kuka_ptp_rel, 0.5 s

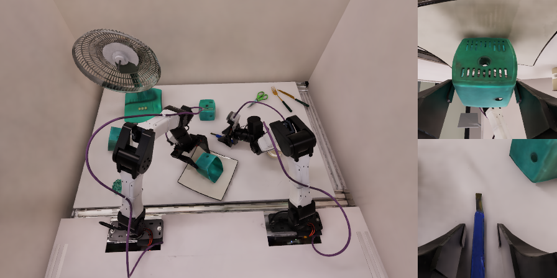R joints 18 125 52 50 -40 -15, 423 -56 19, 46 84 -29, 88 -48 -1, 40. L joints -27 117 85 -64 28 -79, 265 51 84, -28 -37 -88, 80 -60 0, 77. Camera -210 42 964, 55 -3 -84, -5 -100 0

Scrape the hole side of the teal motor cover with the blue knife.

R: PTP_REL {A1 0.05, A2 -0.16, A3 -0.19, A4 0.10, A5 0.02, A6 0.02}
R: GRIP(40.2)
L: GRIP(54.7)
